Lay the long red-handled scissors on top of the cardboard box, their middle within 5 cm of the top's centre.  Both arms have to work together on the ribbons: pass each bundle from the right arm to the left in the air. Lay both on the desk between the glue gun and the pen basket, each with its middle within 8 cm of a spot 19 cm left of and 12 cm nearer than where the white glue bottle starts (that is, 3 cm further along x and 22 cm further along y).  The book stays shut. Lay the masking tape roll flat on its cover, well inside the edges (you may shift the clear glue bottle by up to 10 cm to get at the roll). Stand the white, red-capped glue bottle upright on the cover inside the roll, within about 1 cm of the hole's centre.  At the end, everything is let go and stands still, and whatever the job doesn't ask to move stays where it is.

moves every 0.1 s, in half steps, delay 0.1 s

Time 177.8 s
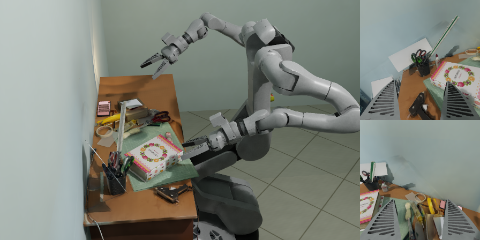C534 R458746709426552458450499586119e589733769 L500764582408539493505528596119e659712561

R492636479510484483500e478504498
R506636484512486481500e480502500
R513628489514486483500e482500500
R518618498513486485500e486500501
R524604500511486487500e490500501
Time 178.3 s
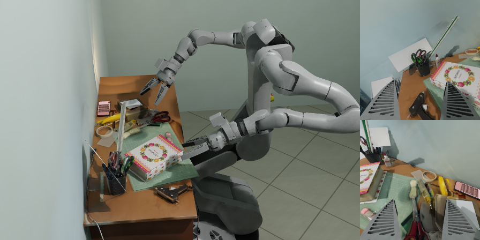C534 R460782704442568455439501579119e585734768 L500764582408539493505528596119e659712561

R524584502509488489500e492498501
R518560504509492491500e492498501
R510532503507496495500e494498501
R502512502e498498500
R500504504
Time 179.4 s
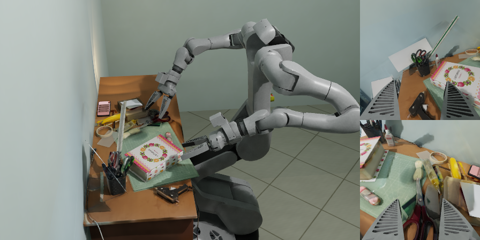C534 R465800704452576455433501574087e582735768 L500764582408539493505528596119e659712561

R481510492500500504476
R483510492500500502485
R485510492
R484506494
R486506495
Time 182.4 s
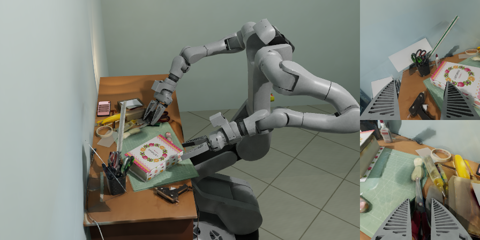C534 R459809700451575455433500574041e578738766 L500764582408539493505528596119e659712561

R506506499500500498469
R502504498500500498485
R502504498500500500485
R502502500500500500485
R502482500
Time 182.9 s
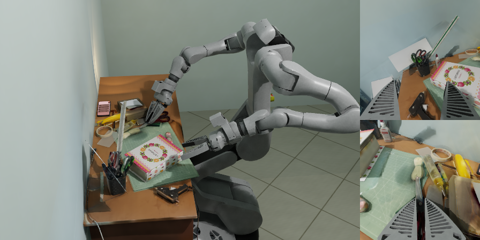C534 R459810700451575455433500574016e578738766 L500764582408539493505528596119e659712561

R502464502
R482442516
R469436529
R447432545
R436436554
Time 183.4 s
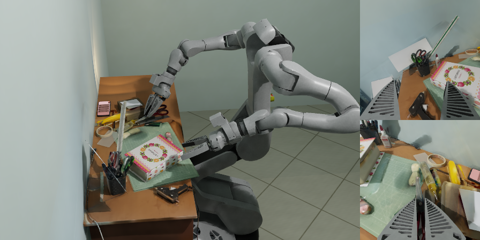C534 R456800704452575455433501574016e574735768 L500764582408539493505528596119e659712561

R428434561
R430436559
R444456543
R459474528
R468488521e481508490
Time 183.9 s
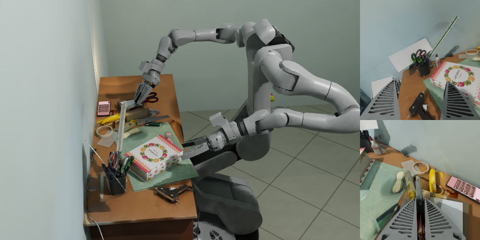C534 R443789716452575455433501574016e564728770 L500764582408539493505528596119e659712561

R470492521e481512488
R475494514
R479502512
R479508510
R483512508
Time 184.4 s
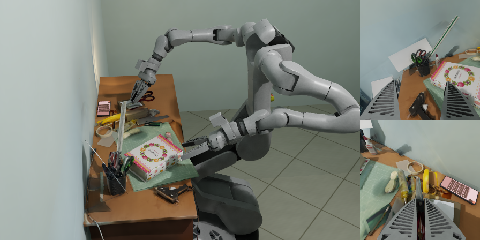C534 R438791721452575456433501574016e560729769 L500764582408539493505528596119e659712561

R483510506
R485508505
R485506505
R487506505e495514489
R487504505e495514489
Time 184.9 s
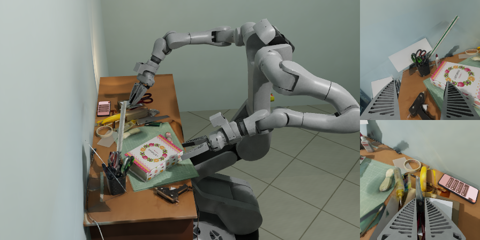C534 R436795723452576456433500574016e559731767 L500764582408539493505528596119e659712561

R490502501
R490502503
R492502501
R492500501
R492500501
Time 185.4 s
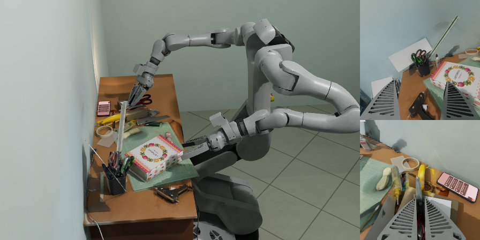C534 R434797724452575456433501574016e558733766 L500764582408539493505528596119e659712561

R492502501
R492500501
R492500499
R492500499
R492500501
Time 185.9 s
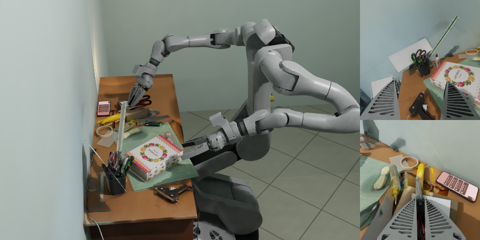C534 R434799725452575456433501574016e558733765 L500764582408539493505528596119e659712561

R492500501
R492500501
R492500501
R492500501
R492500501
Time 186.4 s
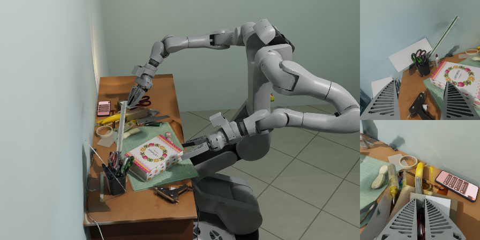C534 R433801725451575455433501574016e557734765 L500764582408539493505528596119e659712561

R494498501
R496498500
R496498500
R496496500
R496496500
R496496500
R498496500
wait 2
R500498500500500500539
R500500500500500500539
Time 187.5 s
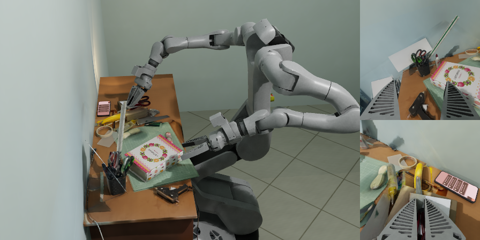C534 R432801726451575455433500574019e557734765 L500764582408539493505528596119e659712561

R500500500500500500532
R500500500500500500507
hold
hold
hold
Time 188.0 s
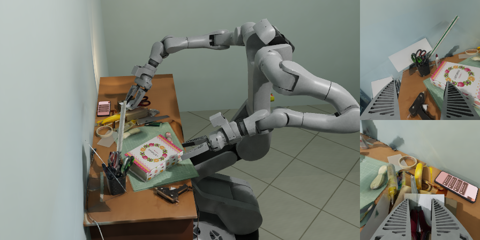C534 R432801726451575455433500574053e557734765 L500764582408539493505528596119e659712561

R498486498
R496472498
R499452494
R501442490500496500500
R516446479500482500500
R527452470498470500500
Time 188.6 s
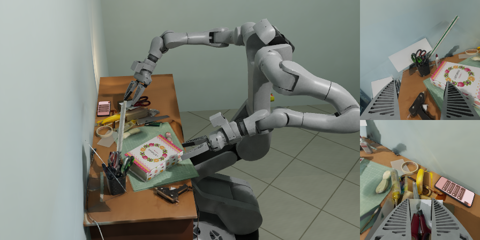C534 R433792723453575454430500572053e555731766 L500764582408539493505528596119e659712561

R535458467498464502500
R533458471500462502500
R535462469500462502500e480486500
R529454469498464504500e476490496
R534458463498462504500
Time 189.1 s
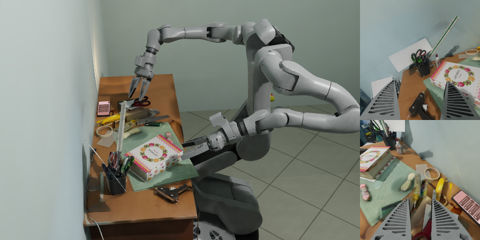C534 R443782715470574440411501546053e551725768 L500764582408539493505528596119e659712561

R534458463498462502500
R532454463498462502500
R530452463496462504500
R530452463495462506500e468428519
R518436476499464508500
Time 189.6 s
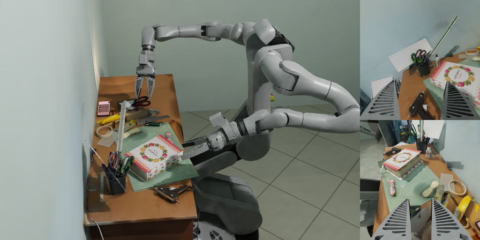C534 R456777704495572431401504512053e544720767 L500764582408539493505528596119e659712561

R502430484499472510500
R496430483497476512500e469418509
R487440493497486512500e482446504
R474448497499496512500
R486478501
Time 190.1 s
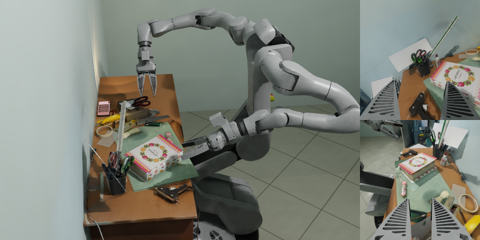C534 R459768700506572431400501492053e539705770 L500764582408539493505528596119e659712561

hold
hold
hold
R502508496e500504498
R510524485500500498500e502512498
R525548472500496496500e504526496
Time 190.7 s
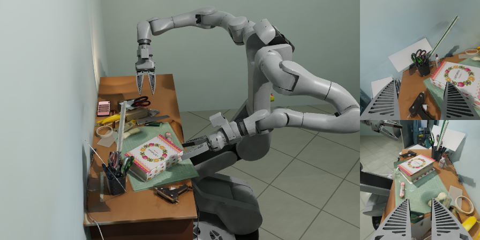C534 R459767699505572430400500492053e539705770 L500764582408539493505528596119e659712561

R538568458500494496500e511538495
R553586447500494496500e518546496
R568596442501494494500e526552497
R576598441501494494500e533554495
R580594443501494494500e537554496
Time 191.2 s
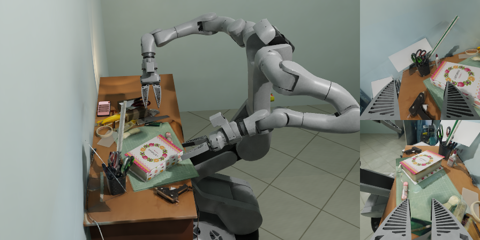C534 R467782688508572431401499488053e543714769 L500764582408539493505528596119e659712561

R579586449500496496500e542550498
R575572455e544544500
R570562465498498496500e542536500
R555548473e534526499
R534530483e522516500
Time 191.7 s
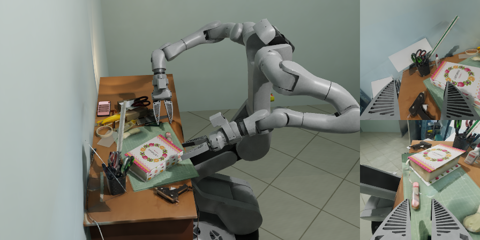C534 R482798677510572431401500486053e551724769 L500764582408539493505528596119e659712561

R515512491e512508501
R504504498
hold
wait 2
R501510494500500502492
R503516490500500502492
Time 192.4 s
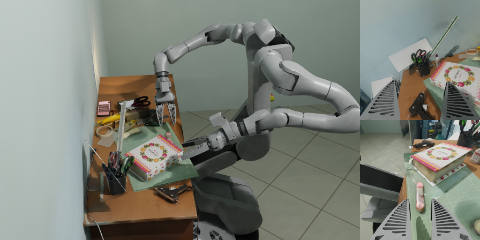C534 R485800676511572431401501485051e553726768 L500764582408539493505528596119e659712561

R505518488500498500495
R505516488
R503514490
R501512492
R501512494
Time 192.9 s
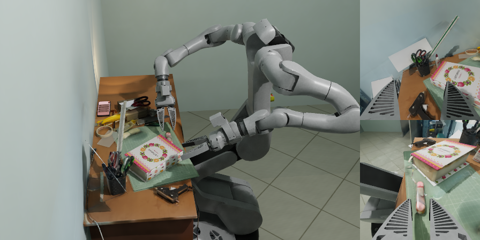C534 R485804673511572431401500485044e553728767 L500764582408539493505528596119e659712561

R501510494
R501510494498498500500
R500510496
R501508494
R501506494
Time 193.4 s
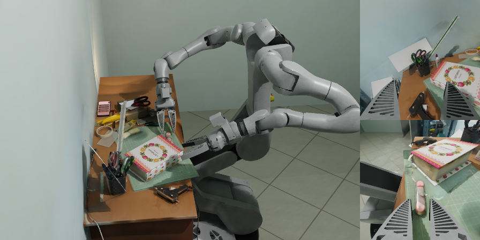C534 R485807672511571431401500484044e552730766 L500764582408539493505528596119e659712561

R500506496
R500506496
R500506496
R500506496500498500500
R500506496e492494499
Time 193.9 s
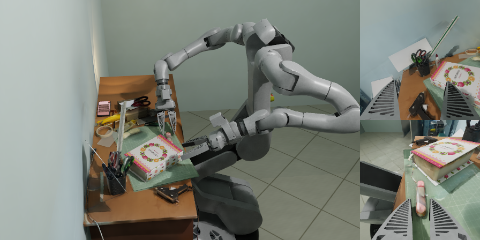C534 R486808671512571431401501484044e552731765 L500764582408539493505528596119e659712561

R501506494e492494501
R492500497
R494502497
R496502498
R496500498
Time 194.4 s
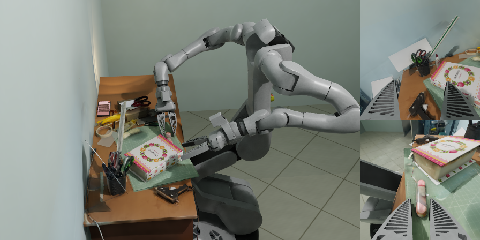C534 R486810670513571431401501483044e551731765 L500764582408539493505528596119e659712561

R498498498
hold
hold
R500500498500498502460
R500500500500498502460
R498500500500500500476
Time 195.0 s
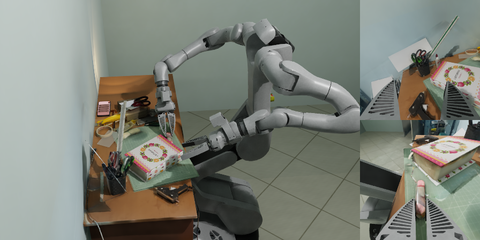C534 R486810670512571431402500483021e551731765 L500764582408539493505528596119e659712561

R498500500500500500483
R500500500500500500483
R502500502500500500483
R500478502500500504490
R500456500499502508490
R493428489498506518490
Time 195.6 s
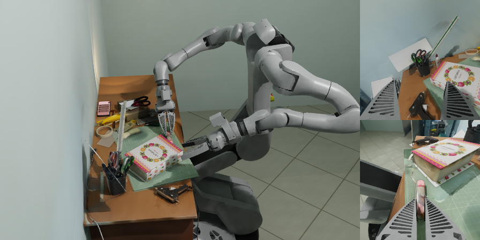C534 R485807670511571431402498482018e552728766 L500764582408539493505528596119e659712561

R492416481500508524490
R491414473499508530490
R487420467499508534490
R488422463499510536490
R488422461499510534490
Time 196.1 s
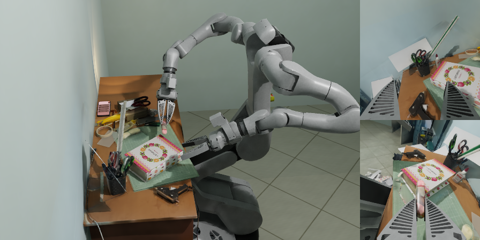C534 R479783662485568429405470491018e558714775 L500764582408539493505528596119e659712561

R508444459499508528490
R514454457497508526490
R513468467498508520490e528522499
R512482475499506514490e521538494
R506488484499504506490
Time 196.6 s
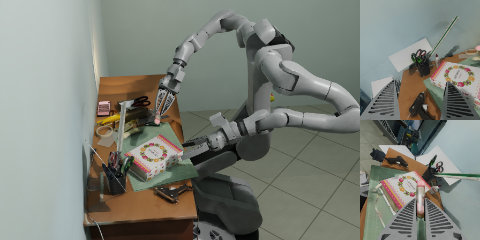C534 R475765653462560429417444498018e565712777 L500764582408539493505528596119e659712561

R503494492
R500496500
hold
hold
hold
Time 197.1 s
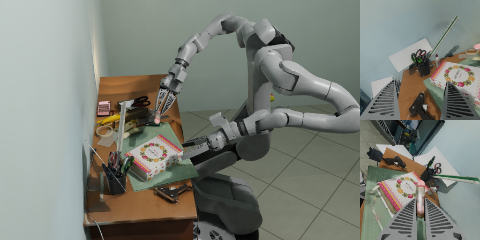C534 R475764652459559430418443500018e565714776 L500764582408539493505528596119e659712561

hold
hold
hold
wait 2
L497498506498504500460
L495498512496510500460
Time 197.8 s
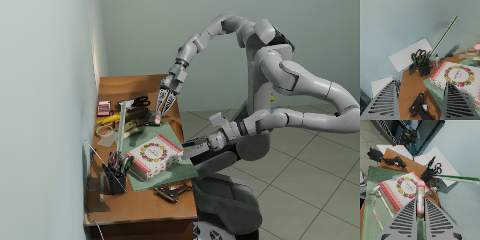C534 R475764651460559430418443500018e565714776 L500764582408539493505528596110e658712560

L487494527492522501460
L484492541490530501481
L481492548488536499489
L479490550486538501500
L479490548486538501500
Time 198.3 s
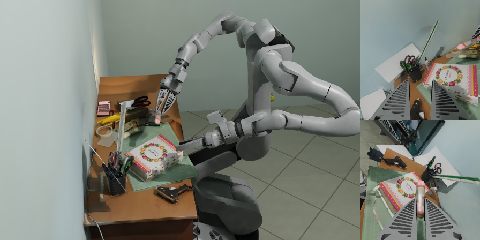C534 R475764652460559430418443500018e565714776 L497762590409539511526536589055e654709553

L479488550488538501500e463506462
L479488550486538501500e456510462
L477486546486536503500
L477486548486536503500
L477484548486538501500
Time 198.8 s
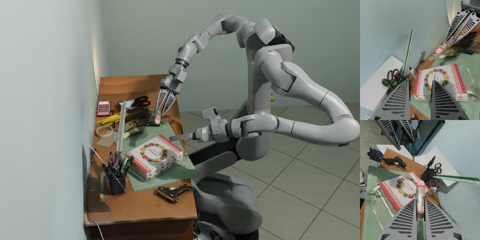C534 R475764652460559430418443500018e565714776 L493761602416542535553546571055e643710543

L475484548486538501500
L475484548486538503500
L475484548486538503500
L475482546486538503500
L475482546485538505500
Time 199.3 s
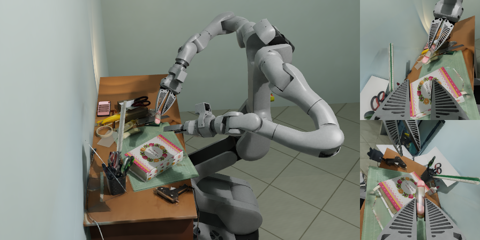C534 R475764652460559430418443500018e565714776 L488759614431548555572553545055e624707531

L475484546486538503500
L477486546486538503500
L476482544483538504500
L473490550486534503500
L469500551486530503500
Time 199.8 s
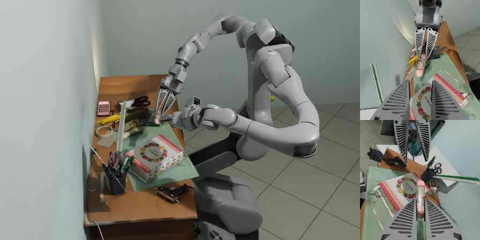C534 R475764652460559430418443500018e565714776 L484757626451554568582556514055e600698524

L468510543489518505500e405468501
L457494532493508509500
L451482529497504512500e458558498
L453480526497502512500e472582501
L467478529501502508500
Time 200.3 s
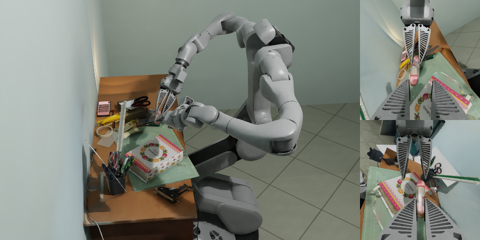C534 R475764652460559430418443500018e565714776 L479763635459559570583556501055e582695524

L484492519
L487498513e493550507
L489504509e497554510
L491504509
L495506508
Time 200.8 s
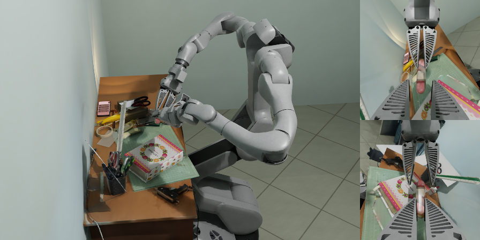C534 R475764652460559430418443500018e565714776 L476762639458557571581558500055e579708526

L495508506
L493506505e495526508
L493506505e495528508
L496502504
hold
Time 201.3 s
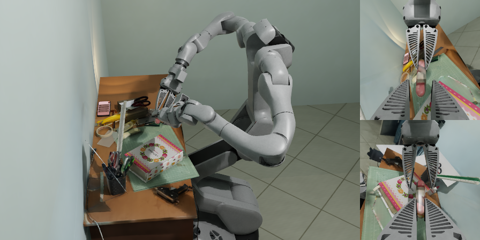C534 R475764652460559430418443500018e565714776 L475763641458557571581558500055e578713527

L498502498
L498502498
L498502498
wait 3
L500500498500500500460
L500500500500500500460
L500500500500500500463
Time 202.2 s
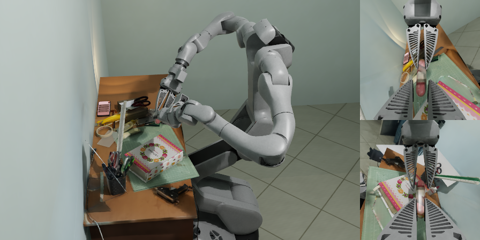C534 R475764651460559430418443500018e565714776 L475764641458557571581558501027e578713527

L498500500500500500483
L500500500500500500483
L500500500500500500484
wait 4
R500500500500498500540
R500500500500498500540
R500500500500500500540
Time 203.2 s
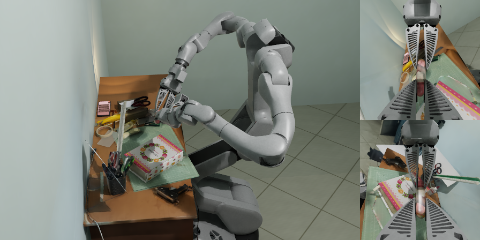C534 R475764651460559430418443499036e565714776 L475764641459558571581558501017e578713527

R498500500500500502514
R498500500500500502505
hold
hold
hold
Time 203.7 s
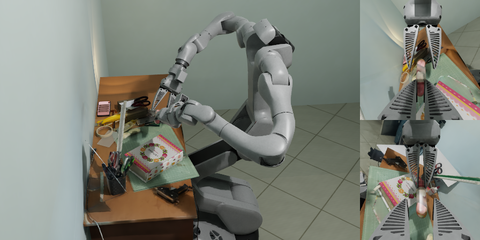C534 R475764651460559430418443499062e566714776 L475764641459558571581558501017e578713527

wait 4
L500500484
L499500470
L505508448503496494490
L508514435503494490490
L510520437503494490490e540504498
L512526439504490484490e538520502
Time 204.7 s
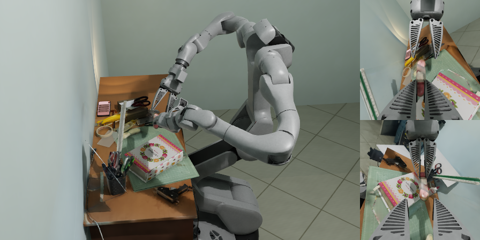C534 R475764651460559430418443499062e566714776 L473763629457558570582556504017e584709525

L512532439506484480490
L508530436508482479490
L510532435508482479490
L509532433506482478490
L510532437506482478490
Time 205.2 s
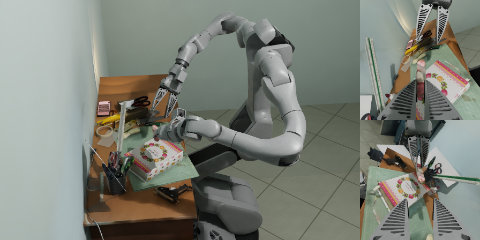C534 R475764651460559430418443499062e566714776 L474769612457561566588544518017e591710526

L508528435506482478490e520512504
L509528433508482479490e516510504
L504526436508482479490
L506526434508482479490
L505524430506480480490
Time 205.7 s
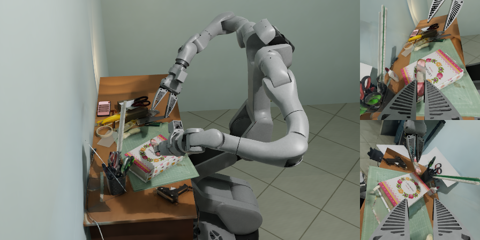C534 R475764651460559430418443499062e566714776 L476775596458565563590526534017e595711526

L504524434506482480490
L506526436508482479490
L503522432506482480490
L500520434506482482490e492478495
L492524439505482486490e488482497
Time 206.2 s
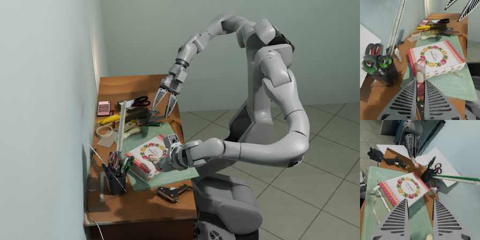C534 R475764651460559430418443499062e566714776 L477781579459569560587509549017e596710525

L488538437503482488490
L487538445503486490490
L479538452502486496490
L470544459502488500490
L468548461500490502490
